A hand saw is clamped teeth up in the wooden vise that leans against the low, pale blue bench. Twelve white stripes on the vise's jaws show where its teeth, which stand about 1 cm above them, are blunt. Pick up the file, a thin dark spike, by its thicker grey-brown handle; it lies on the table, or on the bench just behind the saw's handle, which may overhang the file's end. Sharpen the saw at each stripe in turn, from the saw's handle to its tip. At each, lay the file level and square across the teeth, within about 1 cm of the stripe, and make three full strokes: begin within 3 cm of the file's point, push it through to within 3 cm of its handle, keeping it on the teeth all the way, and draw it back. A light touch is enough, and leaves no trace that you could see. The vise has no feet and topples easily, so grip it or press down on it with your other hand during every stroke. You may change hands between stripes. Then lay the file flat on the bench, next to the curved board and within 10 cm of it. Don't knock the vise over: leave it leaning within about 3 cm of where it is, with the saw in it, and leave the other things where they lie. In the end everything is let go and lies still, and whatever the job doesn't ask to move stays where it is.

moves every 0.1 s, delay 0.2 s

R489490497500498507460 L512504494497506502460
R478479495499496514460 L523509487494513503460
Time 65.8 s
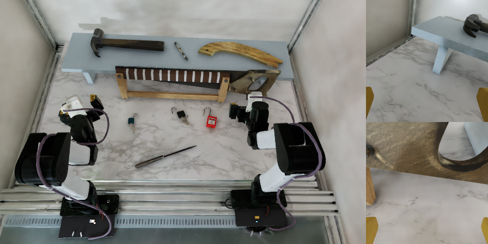C562 R573729395499550586600504499093 L407707384464512593591482537093

R476476495500495515465 L525509486493514504460
R470471493499494520486 L533504485493519506478
R467473490497494523493 L539504484493523507487
R463470488496493526500 L544508481491525508500
R462466488496493528500 L544511480490526508500
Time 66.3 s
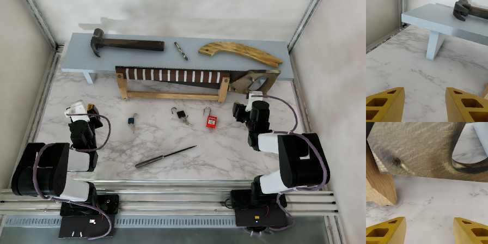C562 R568724393490551586598517502041 L413710379475518595595487528034

R462466487496494528500 L543513481489525508500
R462467486495494528500 L541515480488524508500
R462467485495493528500 L541516480488524508500
R463465486495494528500 L539516480488524508500
R464463486496494529500 L539511480489524508500
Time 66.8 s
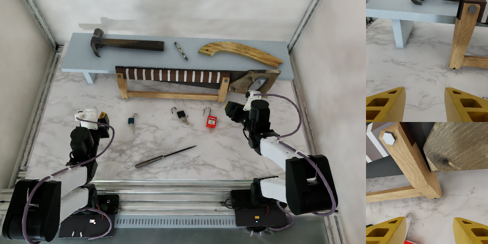C562 R555715387469548582588546506041 L427711372500524597600495501033

R463461486496494529500 L541506481491524509500
R463456487498493529500 L543504481491525509500
R463452488500493529500 L542502481491525508500
R473459493502495522500 L529498487494518506500
R474463491501495522500 L529498485495518506500
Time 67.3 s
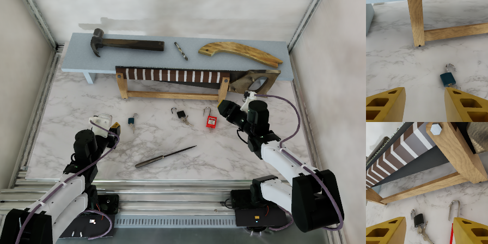C562 R543706381451541577569572505041 L441715364523537590597502474033

R473464489500495523500 L532498483495520506500
R469460486500495526500 L539501480492523507500
R469459486501496528500 L540504479491524507500
R471459487501498529500 L540504478491524507500
R473459488501499529500 L538504478491524507500
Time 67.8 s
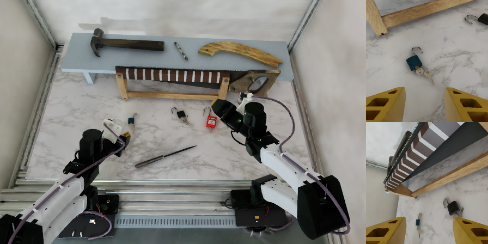C562 R533700376438532572548587502041 L453719357540549577587505452033

R473462490499499529500 L538502477491524507500
R473464493498500528500 L538498478493524506500
R475459493500500528500 L538497479493524505500
R477457493501500527500 L535498480494522504500
R485459496502501523500 L528496485496518503500
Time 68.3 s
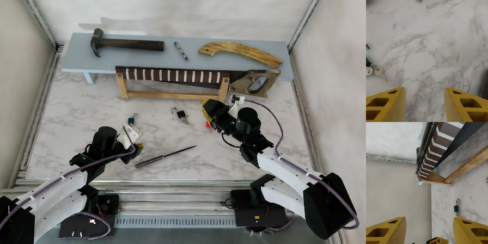C562 R520691369427517566520598497041 L466724348553564555570504428033

R493467500503502517500 L526494485496517502500
R499476503503503511500 L525494487496516502500
R501481503504503507500 L525493487497515501500
R501484502504502505500 L521493489498513501500
R500485502505502504500 L518493491498511500500
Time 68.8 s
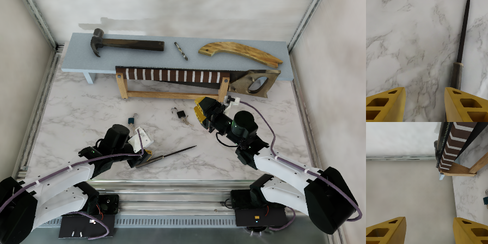C562 R515684367424505565502600494041 L475726342559572538554501416033

R500485502505502504500 L517493493498510500500
R500487502504501503500 L516492494499509500500
R500491501503501502500 L516492494499509500500
R500494501 L515492494499509500500
R500496501 L515493495499509500500
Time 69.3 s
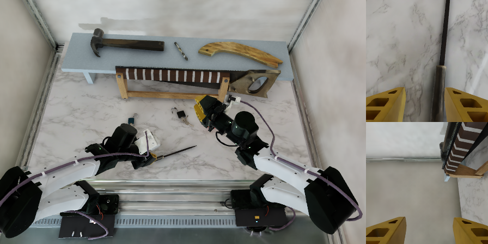C562 R515681368425501566498600497041 L480727339560575530546499411033

R500498501 L514492495499508499500
L511492496500507499500
L509491497500505498500
L508490498500504498500
L508490498500504498500
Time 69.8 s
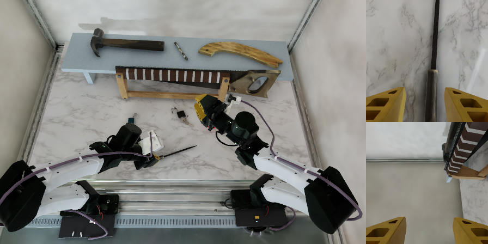C562 R515681368425499567498600498041 L482728337560576526541498409033

L508490498500504498500
L508490498500504498500
L506492499500504498500
L503496498
hold
hold
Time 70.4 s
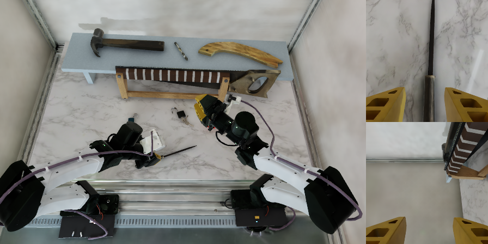C562 R515680368425499567498600498041 L484725337562575524538498408033

hold
hold
L500499502
hold
hold
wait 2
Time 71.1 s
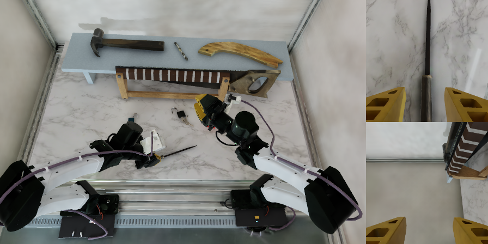C562 R515680368425499567497600499041 L484725337562575523537497407033

hold
L501513502499498506500
L501523503498498510500
L500524504498497511500
L500520507500496509500
L501514510503496507500
L502514510503496506500
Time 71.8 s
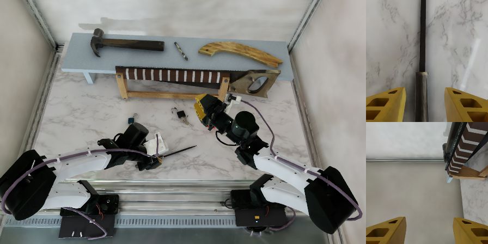C562 R515680368425499567497600499041 L485732335556581517536495407033

L501509510504496504500
L501506510503496502500
L501504509503497501500
L501506507503497502500
L501507506502497502500
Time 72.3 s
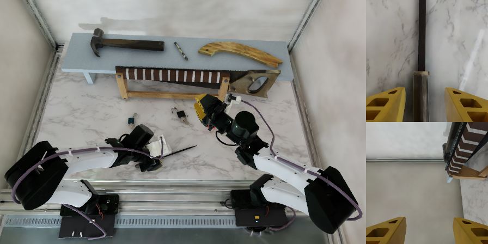C562 R515680368425499567497600499041 L485737335550585516536496407033

L500509504502498503500
L498511503501498503500
L495511501500497504500
L494511500500497504500
L500500500500500500500
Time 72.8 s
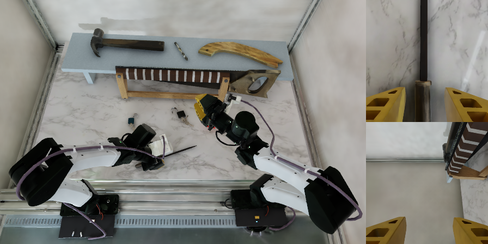C562 R515680368425499567497600499041 L487738337551585516535497406033

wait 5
L496504497499499502500
L493507495499499504500
L491509494498498505500
L489511493498497506500
L488512493498497506500
L491509496499497505500
L493507499499497504500
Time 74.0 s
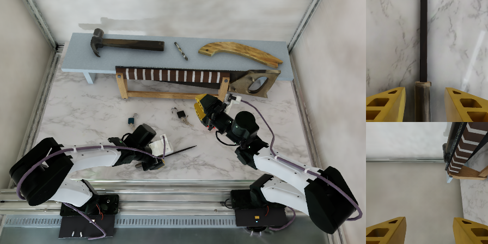C562 R515680368425499567498600499041 L487738337550585516535497406033

L493507499499497504500
L493507498499497504500
L493507498499497504500
L493507498499497504500
L493507498499497504500
L493507498499497504500
L493507498499497504500
L493506498499498504500
L493506498499498503500
L493506498499498503500
L493506498499498503500
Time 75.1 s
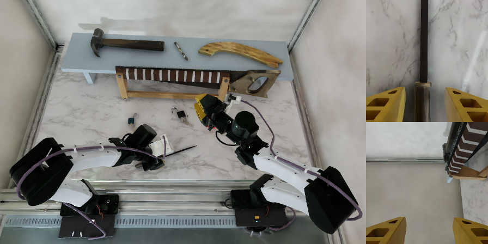C562 R515680368425499567498600499041 L487738337550585517536498407033

L493506498499498503500
L493506498499499503500
L493506498499499503467
L493506498499499503467
L494506496498500503486
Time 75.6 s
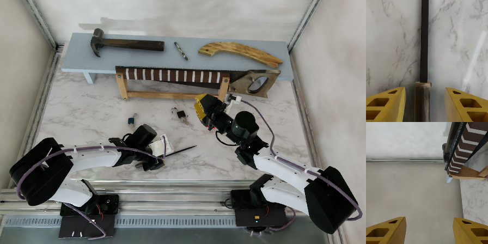C562 R515680368425499567498600499041 L487738337549585518537498407024

L494506496498500503488
L495506496498500502488
L495505497499500502488
L496490499500500498490
L498475500501500494490
L499470500502500493490
L503457504504499488490
L511446509507500483490
L516444511507500481490
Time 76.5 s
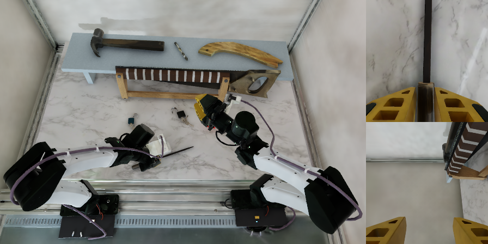C562 R515680368425499567498600499041 L483736336547587517539497408013

L520440513506500477490
L522436514505499475490
L526428522505498471490
L527434520507499474490
L530432523507499472490
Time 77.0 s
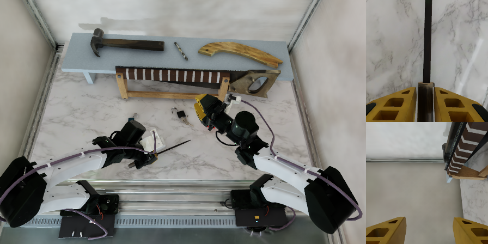C562 R515680368425499567498600499041 L481726337554582520543494410013

L527442517507501476490
L528443525504498474490
L531444531501496473490
L533441537499494470490
L534440539498493468490
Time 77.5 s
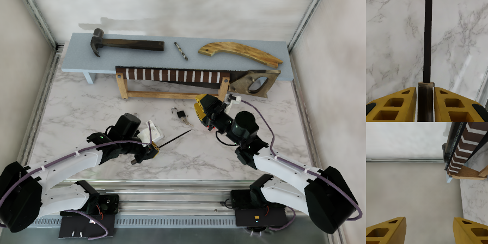C562 R515680368425499567498600499041 L483719340563575521549483415013

L533437538498493467490
L530440531503497472490
L530438531503497472490
L529437532503496471490
L529435537501493469490
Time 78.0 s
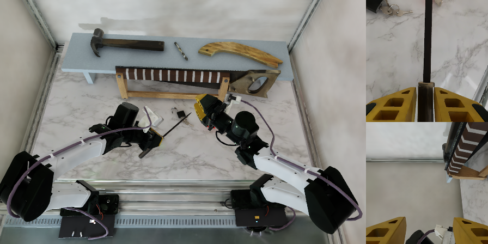C562 R515680368425499567498600499041 L487715349572566521557461428013

L526439532504496473490
L526437532505496473490
L526434533504495472490
L526432536502494470490
L522436531506496474490
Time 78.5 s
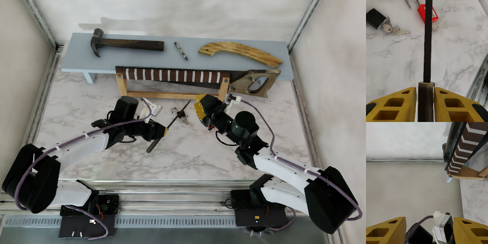C562 R515680368425499567498600499041 L491710356579557523558443442013

L522435531506496474490
L521433533505494473490
L522431538504492471490
L518435532507495475490
L519433532508494475490
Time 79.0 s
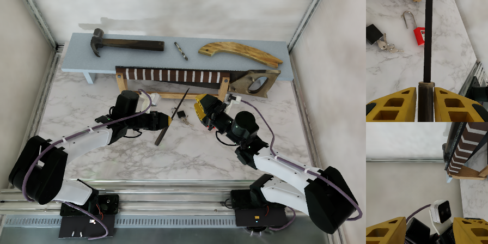C562 R515680368425499567498600499041 L495705364584547528555427460013

L519431533507492474490
L518434529509495477490
L519433529508494477490
L520430530507493475490
L518434526510494478490
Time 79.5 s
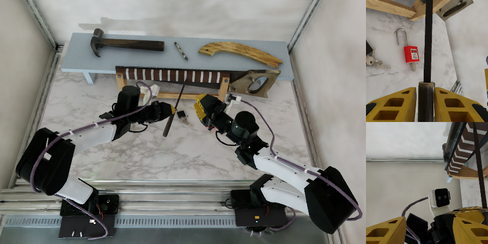C562 R515680368425499567498600499041 L498701371586537535547415476013

L518433526509493477490
L517432526508493477490
L516433525510494478490
L514433525510494479490
L513435522511495480490
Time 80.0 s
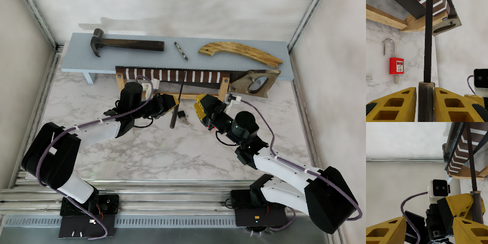C562 R515680368425499567498600499041 L501696378586530541536407491013

L513435520511496480490
L513437518512496481490
L512437516513497482490
L511439513515498485490
R501499499 L511442514512497484490
